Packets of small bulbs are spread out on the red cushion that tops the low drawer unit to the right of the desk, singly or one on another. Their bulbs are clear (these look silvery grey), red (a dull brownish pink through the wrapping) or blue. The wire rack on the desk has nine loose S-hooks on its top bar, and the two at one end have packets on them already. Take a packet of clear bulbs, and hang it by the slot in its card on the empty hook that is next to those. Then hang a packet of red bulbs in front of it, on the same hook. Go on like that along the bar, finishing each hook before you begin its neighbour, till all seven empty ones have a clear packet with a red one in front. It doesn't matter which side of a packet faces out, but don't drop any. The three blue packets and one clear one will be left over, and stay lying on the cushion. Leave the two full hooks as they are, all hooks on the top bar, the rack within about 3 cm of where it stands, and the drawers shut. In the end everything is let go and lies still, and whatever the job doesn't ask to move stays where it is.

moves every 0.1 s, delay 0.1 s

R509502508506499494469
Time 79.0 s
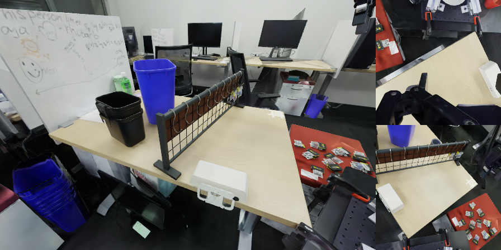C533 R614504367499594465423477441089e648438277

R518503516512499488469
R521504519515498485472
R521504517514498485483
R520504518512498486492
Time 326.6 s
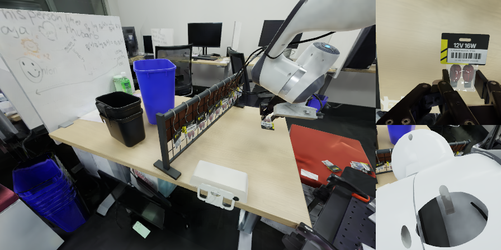C533 R589590401497589545402488517037e581460292

R450492483499522522490e503496482
R452492482498522522490e504496483
R453492480496522522490e505495484
R453492478495522522490e505496483
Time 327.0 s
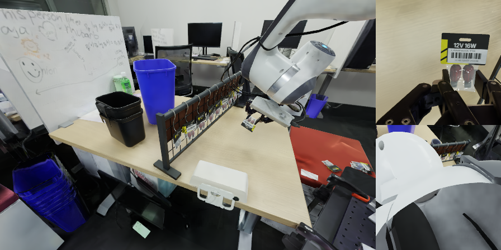C533 R570587395485587546419462545037e582458285

R454492476494521521490e505496483
R456492475493520521490e506496484
R458492473492520521490e506496485
R460492472491519520490e507496486
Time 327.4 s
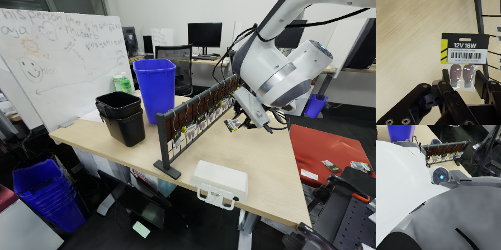C533 R549584384471584546457446572037e584456278

R461492471490518519490e507496487
R463492471490518518490e507497488
R466492472489517517490e507497488
R468492471489516517490e507497489
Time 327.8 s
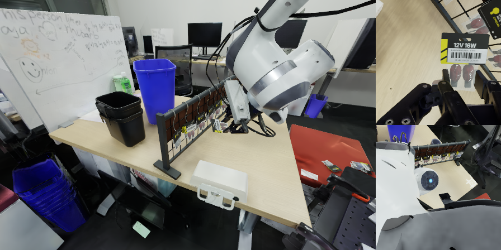C533 R535582374461581543490450586037e587455273

R471493471488515516490e507497490
R473493472489514514490e507497491
R475493474489513513490e506497493
R477494475489512512490e506498493
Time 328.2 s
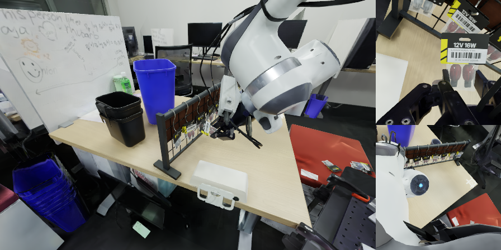C533 R521579360451578539524468592037e590454268

R481495476490511511490e506498494
R483494478490509509490e505498494
R484494480491508508490e505498495
R487495483492507507490e504498496
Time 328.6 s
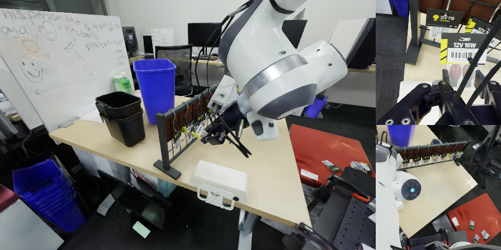C533 R513577350445576536541487590037e592453265

R490497486494506506490e503499497
R492497489495505505490e502499498
R493497492497503504490e502499499
R495498496498502502490e501499500
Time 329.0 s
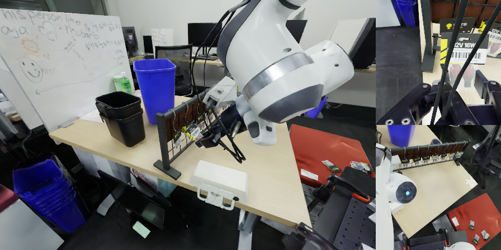C533 R509575345442574534549498587037e593453264

R498499499e500500501
hold
hold
hold
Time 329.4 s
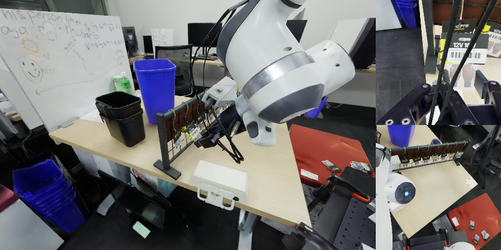C533 R508575344442574534550500586037e593453264

hold
R491498505
R484497509
R484499510
R491504506
R496508502
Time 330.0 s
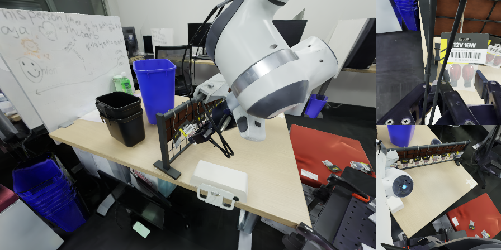C533 R503574347442574534550500586037e591454266

R496508502
R497507504
R497507503
R496507503
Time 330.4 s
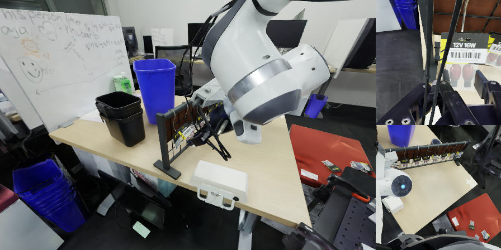C533 R502577348442574533550500587037e588456265

R495507502
R495508503501500501490
R495508504502500502490
R497506503
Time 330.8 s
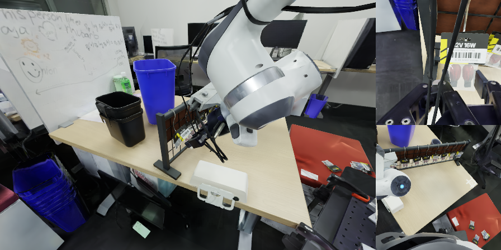C533 R501579349441574534550500587037e585458264

R497505503502500503490
R495503502502500504490
R497505504502500504490
R497506503503500504490
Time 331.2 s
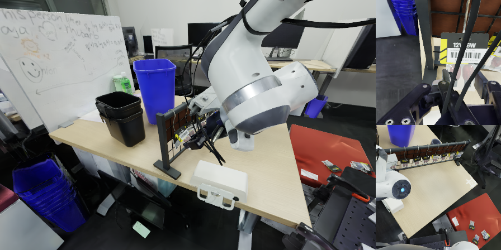C533 R499582350439571535550500587037e582462260

R495504503503500505490
R497502502503500503490
Re498509487
R500498501e500505491
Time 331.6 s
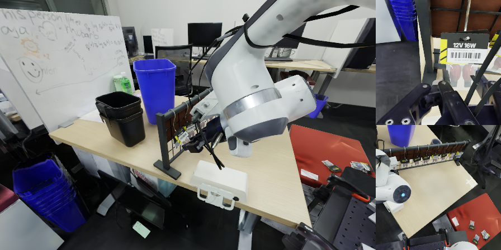C533 R498584350436567537550500587037e580466256

hold
hold
hold
hold
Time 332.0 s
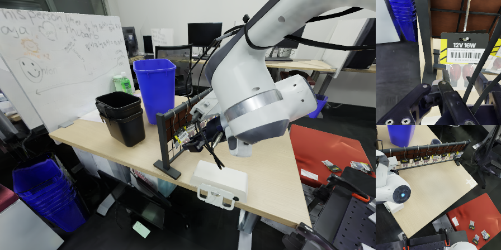C533 R498583351436567538550499586037e580467255

hold
hold
hold
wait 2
R500500500500500500515
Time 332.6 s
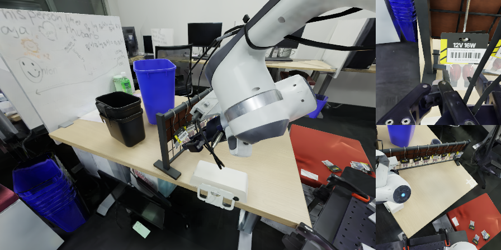C533 R498583351436567538550499587037e580468254

R500500500500500500515
R500500500499500500515
R500500500499500500506
hold
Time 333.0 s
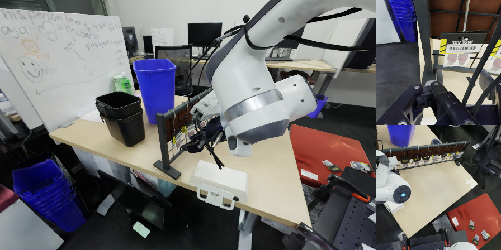C533 R498583351436567538550500586052e580468254

hold
hold
hold
hold
